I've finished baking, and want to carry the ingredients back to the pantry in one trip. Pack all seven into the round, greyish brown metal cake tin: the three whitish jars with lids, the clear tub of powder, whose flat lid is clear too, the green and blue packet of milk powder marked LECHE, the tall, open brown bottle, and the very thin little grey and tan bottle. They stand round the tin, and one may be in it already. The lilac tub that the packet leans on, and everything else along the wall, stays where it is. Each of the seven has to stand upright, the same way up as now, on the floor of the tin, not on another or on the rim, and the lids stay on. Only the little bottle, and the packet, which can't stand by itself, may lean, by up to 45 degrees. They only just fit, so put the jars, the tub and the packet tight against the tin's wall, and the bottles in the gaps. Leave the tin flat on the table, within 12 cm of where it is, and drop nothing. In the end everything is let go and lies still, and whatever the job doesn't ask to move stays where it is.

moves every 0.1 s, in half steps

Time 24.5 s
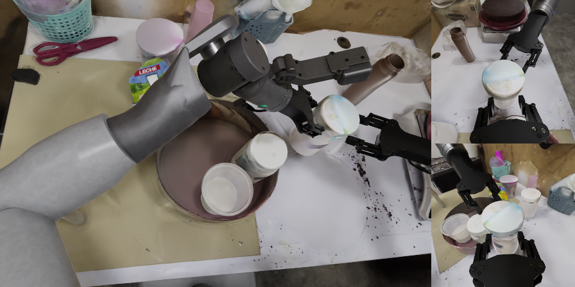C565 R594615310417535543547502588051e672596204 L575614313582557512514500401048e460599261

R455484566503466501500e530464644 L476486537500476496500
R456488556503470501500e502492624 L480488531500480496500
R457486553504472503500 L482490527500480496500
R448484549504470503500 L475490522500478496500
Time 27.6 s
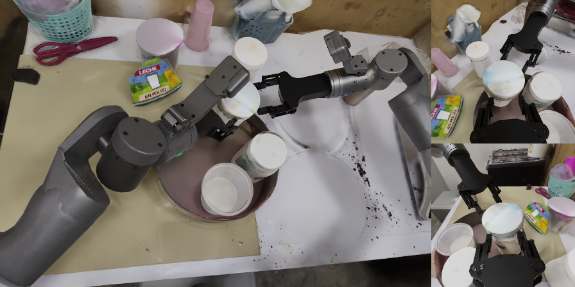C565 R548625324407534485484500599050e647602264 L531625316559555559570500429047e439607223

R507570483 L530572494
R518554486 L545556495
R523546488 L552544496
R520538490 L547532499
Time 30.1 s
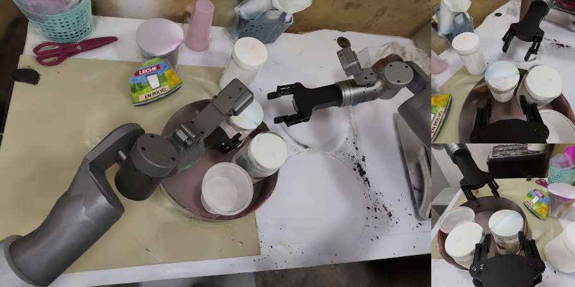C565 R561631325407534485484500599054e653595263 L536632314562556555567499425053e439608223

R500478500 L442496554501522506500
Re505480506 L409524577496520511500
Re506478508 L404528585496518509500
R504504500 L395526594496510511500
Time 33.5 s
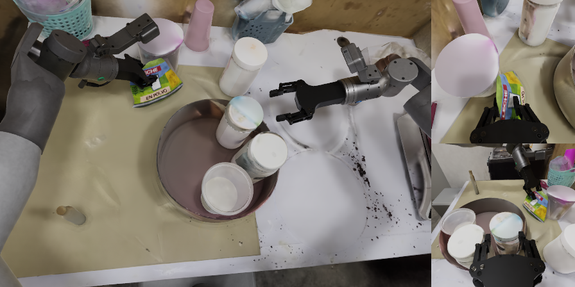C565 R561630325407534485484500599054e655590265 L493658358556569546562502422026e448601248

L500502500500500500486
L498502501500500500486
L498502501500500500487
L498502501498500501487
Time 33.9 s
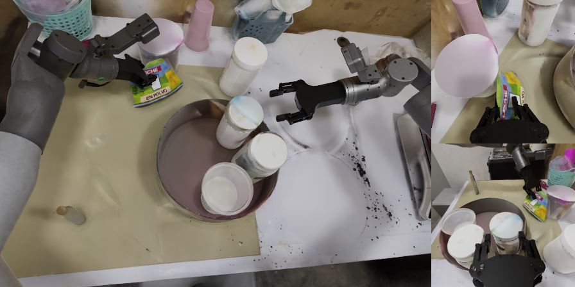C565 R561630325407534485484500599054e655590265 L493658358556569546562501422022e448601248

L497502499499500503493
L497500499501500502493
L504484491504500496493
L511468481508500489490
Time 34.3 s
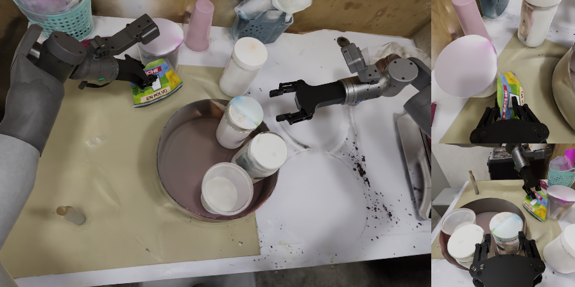C565 R561630325407534485484500599054e655590265 L494657357557567547562502422021e447601247

L518438473510500488490
L523416470510500488488
L528394470508502494489e476496465
L526388467504502498490e480492474
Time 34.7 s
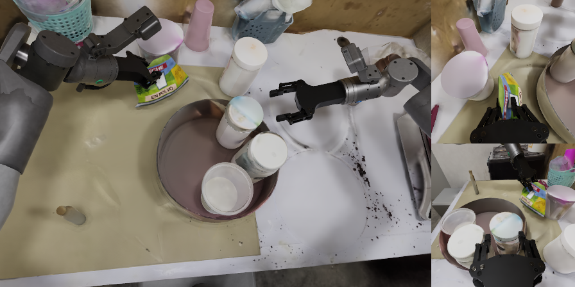C565 R561630325407534485484500599054e655590265 L498642350560563549563501422017e441601239

L536386457503498496493
L542396445504496498494
L554422425504492498490
L560440416503488496490
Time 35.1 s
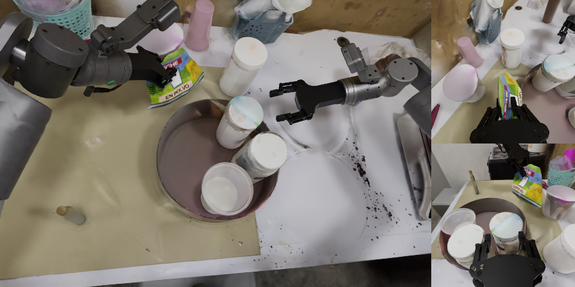C565 R561630325407534485484500599054e655590265 L506625338557562553568500427017e438601232

L565464407501488497490
L564472409501486497490
L555480427500492496490
L544480449500496496490
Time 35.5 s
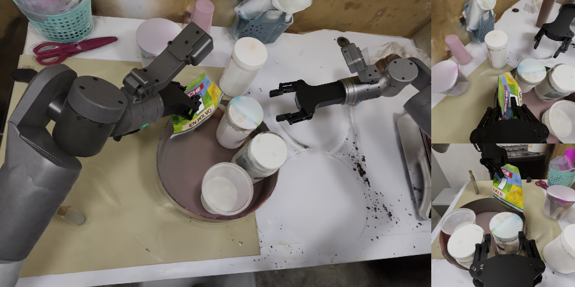C565 R561630325407534485484500599054e655590265 L516622322553563557574498433017e441609224

L519486479e504506494
L512486492e492492497
L496492502
L501492502
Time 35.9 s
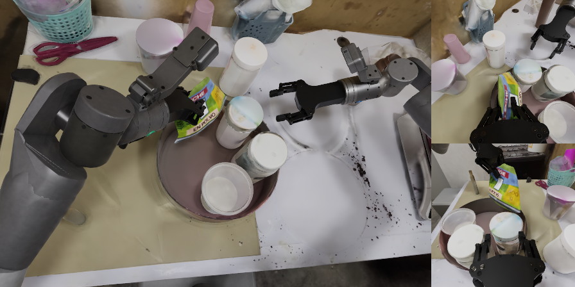C565 R561630325407534485484500599054e655590265 L518621320553562558575498434017e441610224

L503492501
L503492501
L502494499
L502494499
hold
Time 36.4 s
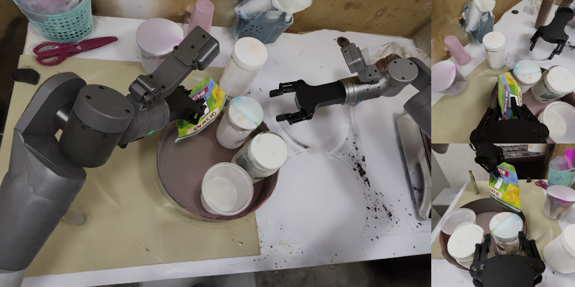C565 R561630325407534485484500599054e655590265 L518620321553562558575498434017e441610224

hold
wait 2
L501520502501500502490
L501542502500500504490
L500576500496502506490
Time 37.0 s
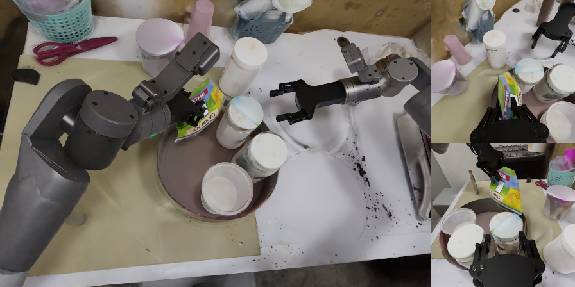C565 R561630325407534485484500599054e655590265 L518625321552562559575500434017e441610223

L501592502496504509490e481480489
L500602500496502511490e486482494
L498598501496502511490
L503584505497510508490
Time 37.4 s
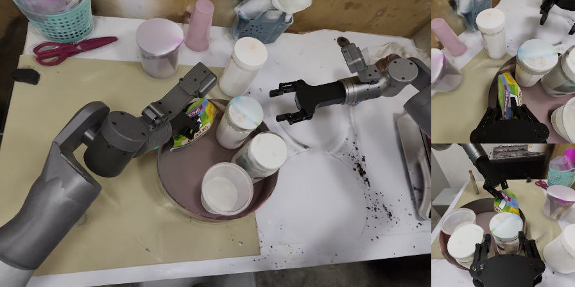C565 R561630325407534485484500599054e655590265 L518643322550566557573504431017e439608222

L506568512498516505490
L505542520500518504490
L505528522502518504490
L507520523504520503490
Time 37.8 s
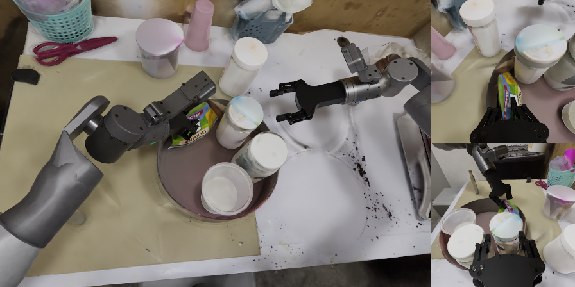C565 R561630325407534485484500599054e655590265 L520651326555567550562507422017e439606226

L508524521502518504490
L504524512501510502490
L502522504
L500514500500500500514
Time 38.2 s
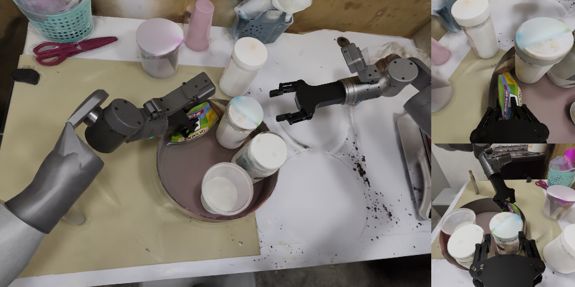C565 R561630325407534485484500599054e655590265 L520654328557567548557509419017e440606229

L501508497498500501512
L502504499498500501508
L502504499
L501506497
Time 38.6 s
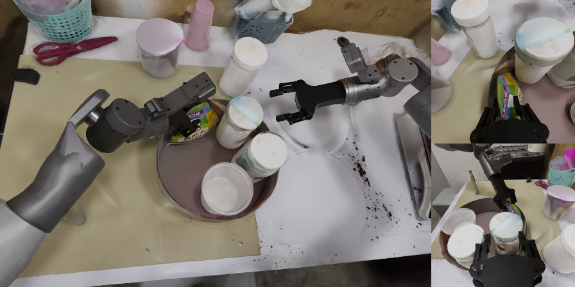C565 R561630325407534485484500599054e655590265 L521655328557567547557508419027e440606230

L498506496
L499506498
L499504498
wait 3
L497490504
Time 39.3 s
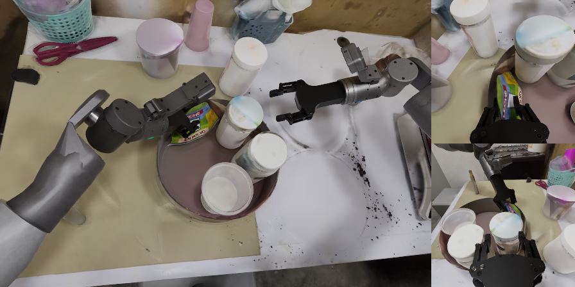C565 R561630325407534485484500599054e655590265 L520655328557567547557508418027e440606230

L495478507
L491462513502500499507
L488452517502500499507
L493430517502500499511
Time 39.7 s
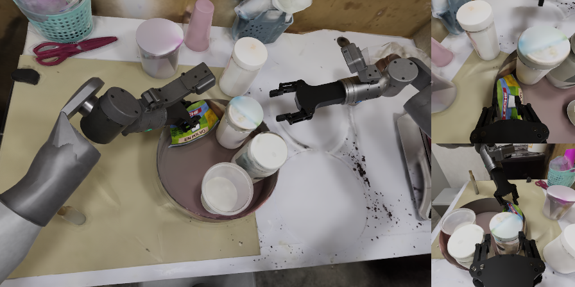C565 R561630325407534485484500599054e655589265 L520649329558567546557507418034e440604232

R501500502499502498500e506484504 L499410516502500499507
R511502517499512494500e518476495 L516410541504508496508
R519506529500520487500 L529424566504514494505
R524506557500528482500 L543452593502516490508e555496591
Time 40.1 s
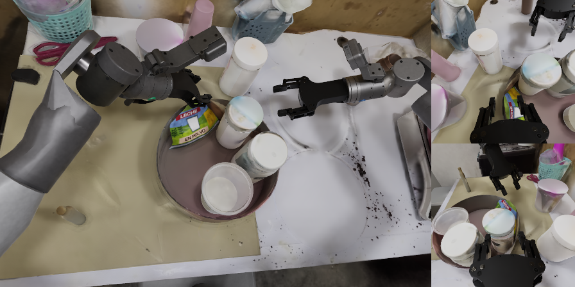C565 R564631331409540495495501600054e657586264 L524634338564565542551505414044e443600242

R525506581499532480500 L552472603503520487505e572496598
R522504605500532482500 L552490599500518487507
R520506620498530483500 L546494595499516489505
R513504614500526487500 L537498582500514491506
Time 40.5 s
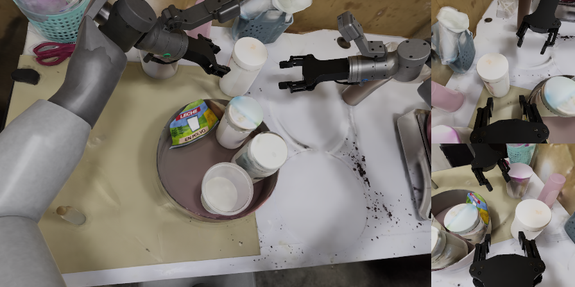C565 R569632352415551514517501599054e653584269 L535632356575559532538501408052e458598260

R511502606501522488500e445504541 L532498571501512493500
R508504577500516491500e452506533 L518500549500506496500
R498496553498512496500 L513498534500504496500
R500500527 L505498518
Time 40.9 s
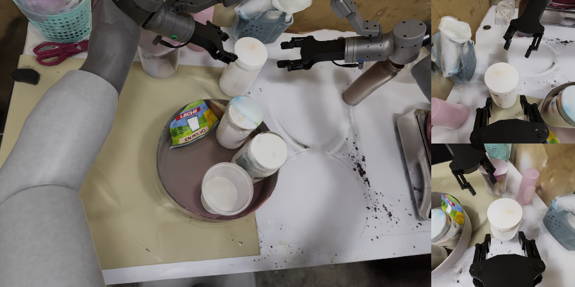C565 R570632366420556522527500596054e645584274 L539632365578556527533500406054e469594268

R498498510 L500498509
L499498503
hold
hold
R493518499 L504514503
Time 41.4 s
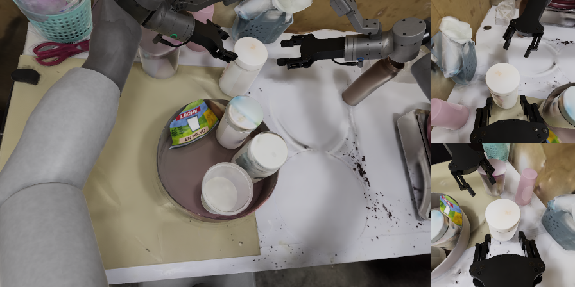C565 R570633366421556523528500596054e644584275 L539633365579555528533500406054e470593269

R487534502 L509528504
R481552503 L514550506
R479562504 L519562506
R475542504 L522544504
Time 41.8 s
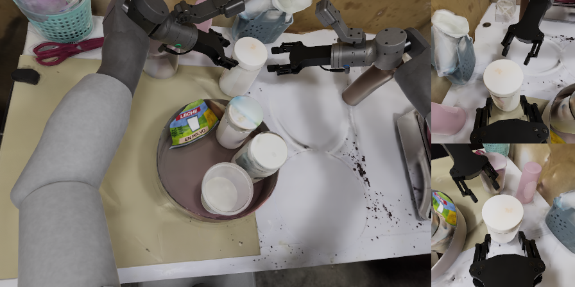C565 R567642367421556523528500596054e640587276 L542641367579555528533500406054e474595270

R473520505500498500500 L524520503
R474502502501496502495 L524502503500502500495
R476498497500496504495 L524496499501502497495
R478478493499496503494 L520478495501504497494
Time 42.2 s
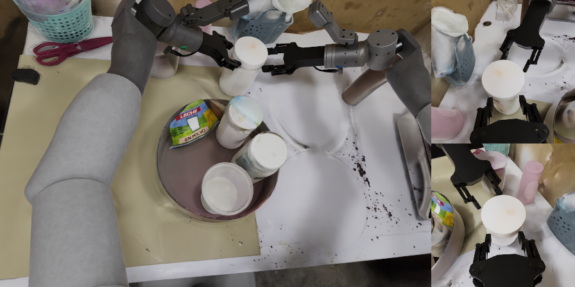C565 R565643368420556523527500596053e637588278 L544642368578556528534500406051e477595271

R479460490499498503495 L518460491
R478422491502498504495 L518424491501506497500
R479394495503498505507 L520396495501506497500
R477374494504498504500 L514378493503508496500
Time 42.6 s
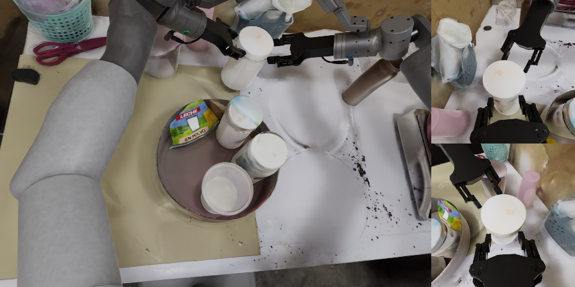C565 R565631367421557523529502596053e642584277 L544630368578557527533499406049e474591271

R472372489e521476496 L512376487503508496500
R451382469504500504500e521490489 L489388470503510496500
R432394449503502505500 L468400451503512496500
R412430428503500505500 L450436431500512496500
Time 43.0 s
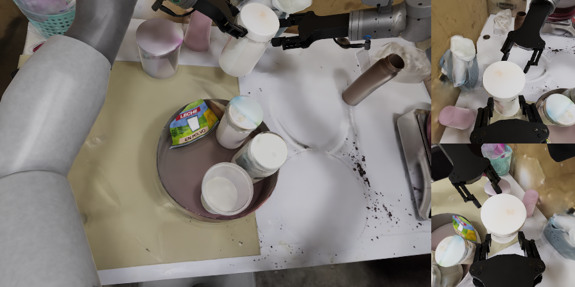C565 R557612361422557526533501595053e647582274 L537610363579556525530500405049e465585269

R403454419504500504500 L440464421501512497500
R398478410502500504500 L433488413499512498500
R398482408502500504500e484552490 L433494413500514496500
R404484403503500505500e478560488 L439496406498514496500e423494432
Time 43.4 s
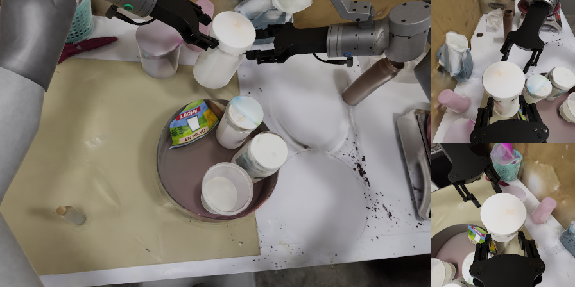C565 R541610346424558530537500593053e647589272 L520608348581555521525500403049e449586258

R406484398502502508500 L443498401499512498500e424486424
R422484389501502506500 L457500392500512500500
R434484383503500505500 L466502385499512498500
R452484379503500505500 L482500377499512498500
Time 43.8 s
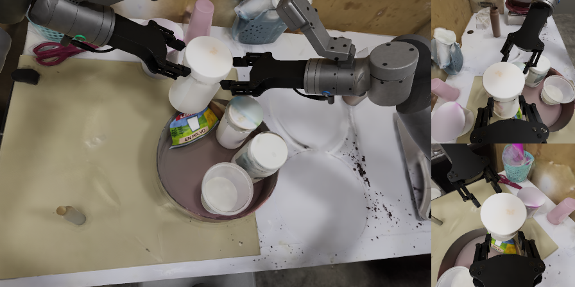C565 R530610329425557533541500591052e644599268 L510607332581555518521501402049e436584243

R465484374501500506500 L494502373497512499500
R480484380501500506500e492550462 L508502379499512498500
R489484389501500506500e499540462 L516502386499510498500
R493484416 L519502410497508499500
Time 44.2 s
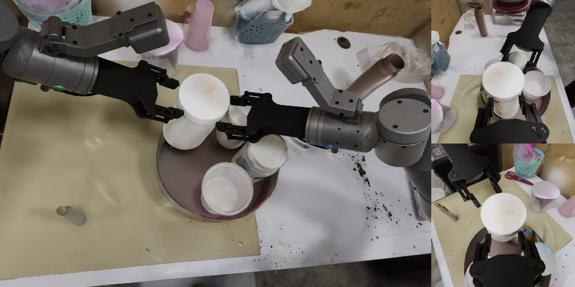C565 R527610305426557535543500590052e642610260 L508607309582555515518500402049e427580224

R492486439501498506500 L518502433497508499500
R488484468 L516500461499506498500
R489486483e503494505 L515500477499506498500
R489486492e502492508 L516498483498506496500
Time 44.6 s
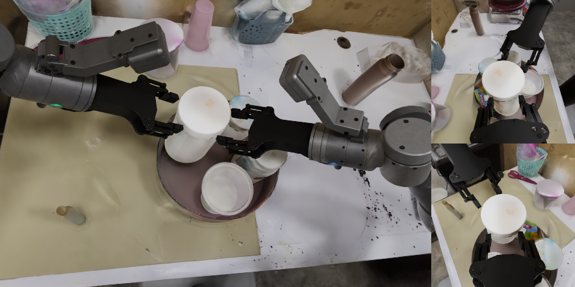C565 R527610300426557536543500590052e642612257 L508608304582556515517501402049e426578219

R489486492 L517496485498506496500
R489486492 L517496485498506496500
R489486492 L517496485498506496500
R489486492 L517496485498506496500
R489486492 L517496485498506496500
R489486492 L517496485498506496500
R489486492 L517496485498506496500
R489486492 L517496485498506496500
R489486492 L517496485498506496500
R489486492 L517496485498506496500
R487500487 L516514478498506496500
R485512479 L513532473498506496500
